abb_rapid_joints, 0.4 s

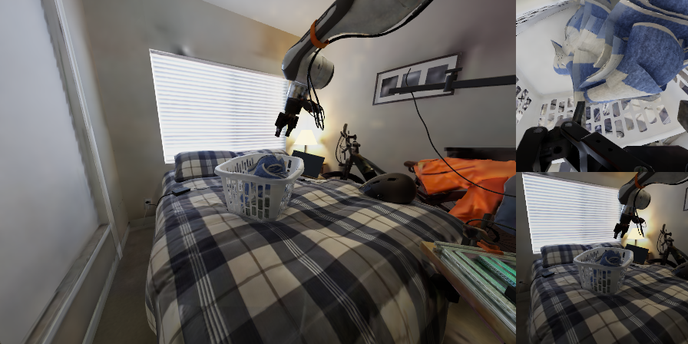R joints 0 29 -46 -91 36 128 -36, 607 -445 392, 35 -11 -93, 35 94 2, 85. Camera 470 332 415, 30 -92 -24, -95 -31 0
MoveAbsJ [-0.4,29.5,-46.4,-90.6,36.4,127.9,-36.3], vmax, fine, tool0;
g_MoveTo 84.5;

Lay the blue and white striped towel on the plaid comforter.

MoveAbsJ [0.1,28.5,-46.6,-92.0,36.3,128.1,-36.9], vmax, fine, tool0;
g_MoveTo 84.8;
